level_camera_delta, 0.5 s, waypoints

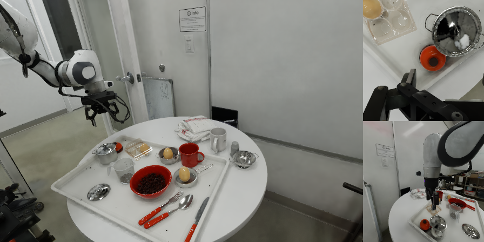R -408 416 840, 0 100 -2, -93 0 -36, 85. Camera 598, -4 46 89, 100 9 0

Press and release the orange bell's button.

R500501502500500500501
